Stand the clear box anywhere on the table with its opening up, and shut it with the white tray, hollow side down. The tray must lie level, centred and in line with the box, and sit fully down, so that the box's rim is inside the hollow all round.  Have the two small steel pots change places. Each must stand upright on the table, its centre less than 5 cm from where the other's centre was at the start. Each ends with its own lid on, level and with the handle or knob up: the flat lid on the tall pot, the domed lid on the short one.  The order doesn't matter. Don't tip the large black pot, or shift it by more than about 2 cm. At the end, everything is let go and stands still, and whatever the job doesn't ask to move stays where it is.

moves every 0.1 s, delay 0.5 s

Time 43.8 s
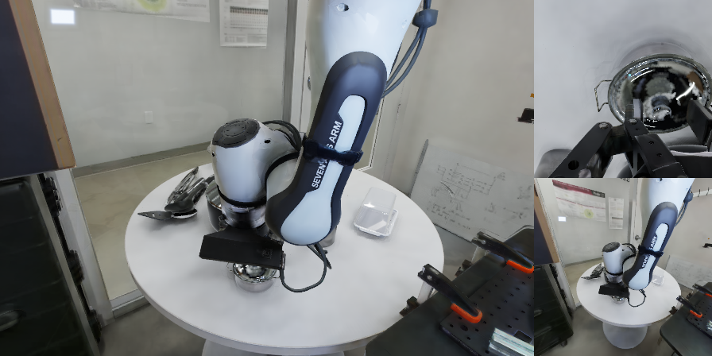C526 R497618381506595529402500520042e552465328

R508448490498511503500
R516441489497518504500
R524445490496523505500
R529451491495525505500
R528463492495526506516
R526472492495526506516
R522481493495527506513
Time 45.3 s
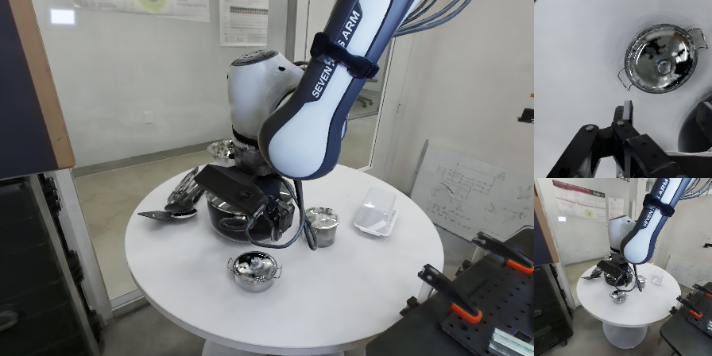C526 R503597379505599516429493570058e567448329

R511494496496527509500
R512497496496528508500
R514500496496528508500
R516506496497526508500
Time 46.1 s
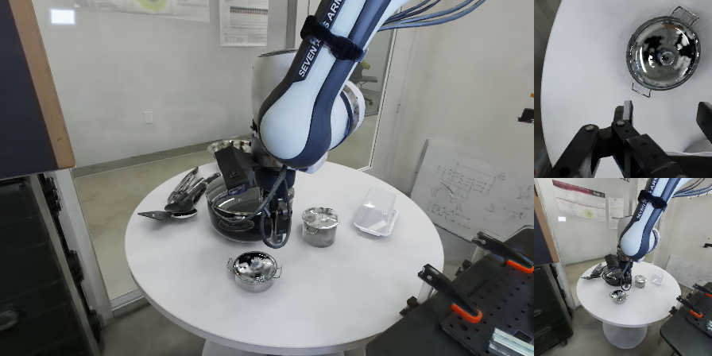C526 R506597379499600504476496597058e569447332

R511507501500511503500
R510508501500510503500
R510508502501510503500
R510508503501509502500
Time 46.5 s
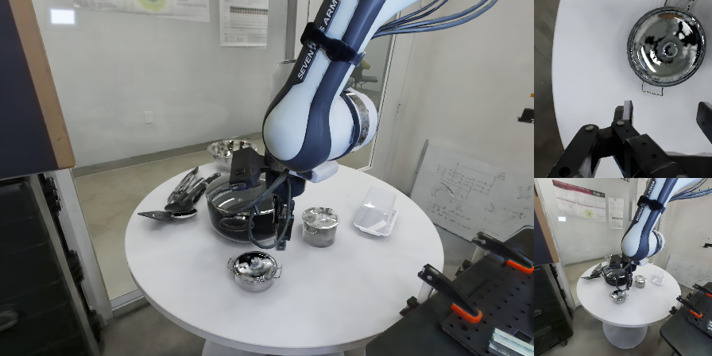C526 R510601378493600501498499600058e570447335

R510507503501507502500
R508504503502505501500
R506502503502503501500
R506500503502502501500
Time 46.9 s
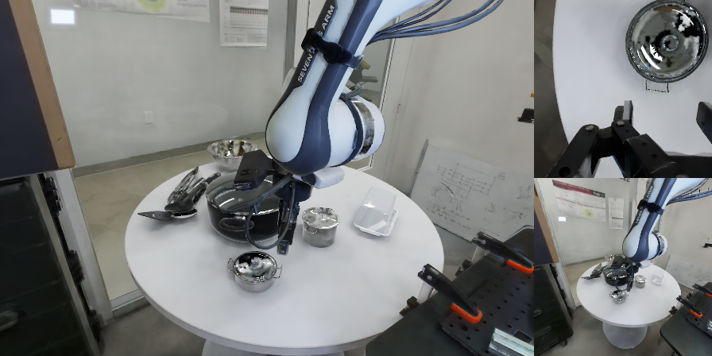C526 R512603377490600499509502600058e570448337

R505500502
R506500503
R505500502
R504499501
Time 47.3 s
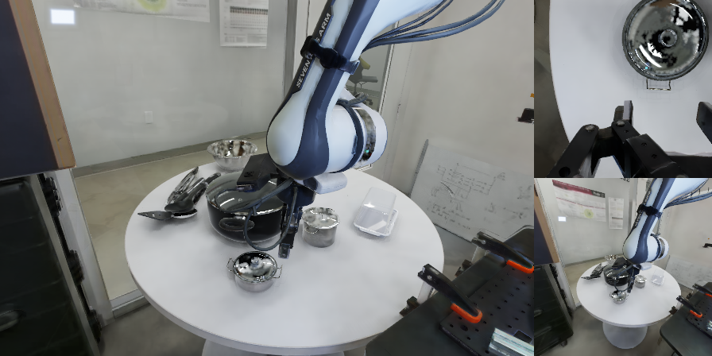C526 R513605377489599499515503599058e569448339

R502499500
hold
R500498500
R499498500
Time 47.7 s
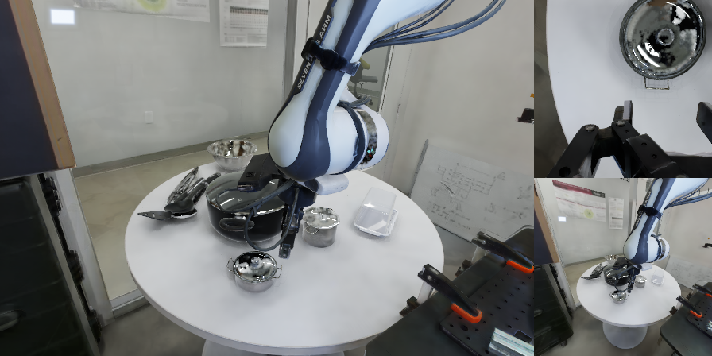C526 R514605377488599500517502599058e569449339

R499498500
R499498500
R499498500
R499498500
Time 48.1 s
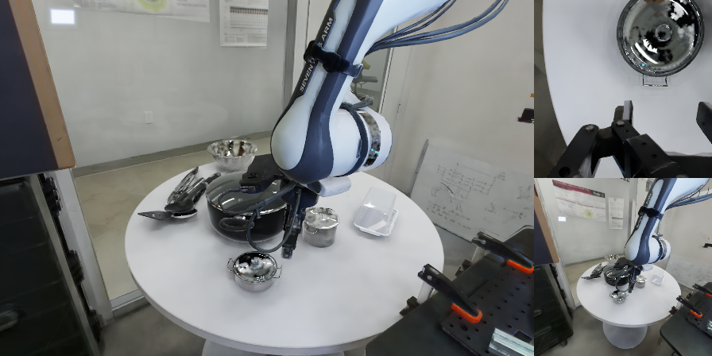C526 R514605378488599501517501599058e569448339

R500498500
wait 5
R500515499500501499500
R498529499500503499500
R497538499500504499500
R494544502501503499500
R492544504
R490540506
R489535506
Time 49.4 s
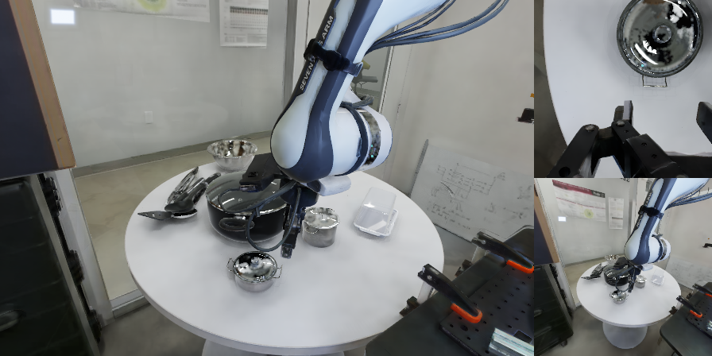C526 R514606377488599501518501598058e569449340

R490530506
R490524506
R491521505
R492520505
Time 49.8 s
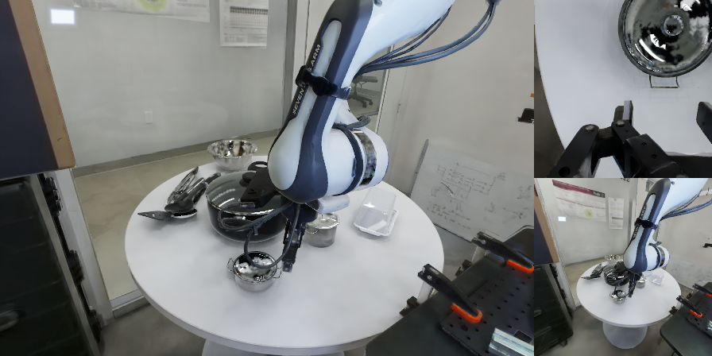C526 R515614376489599501521502598058e565454343

R493519504
R493519504
R493520504
R494518504
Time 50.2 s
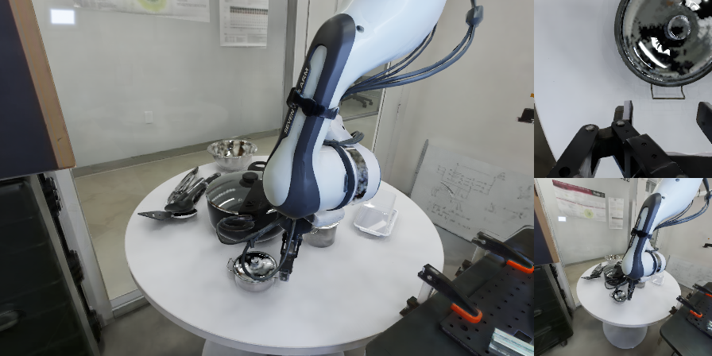C526 R514620376489599501521502598058e561459346

R494515504
R495513504
R495511504
R495511503501500501460
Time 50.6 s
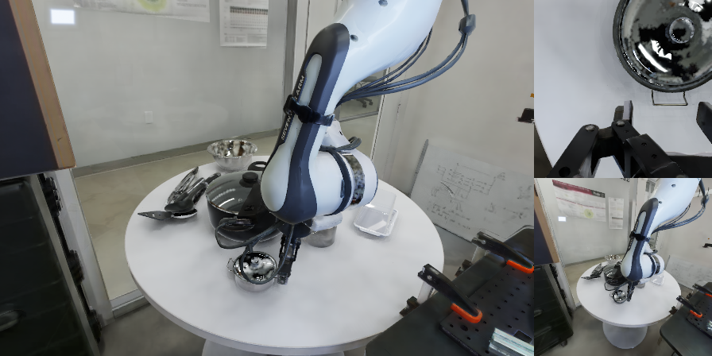C526 R513622376489599501521502598058e560461347

R495511503501500501460
R496510503501500501460
R497508502500500500460
R498505501500500500463
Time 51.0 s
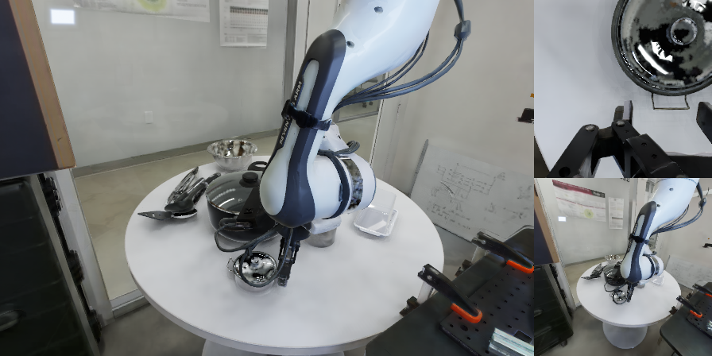C526 R513623377489599501521502598058e559462348

R499502500500500500468
R501502499500500499468
R502502499500500499468
R502502499
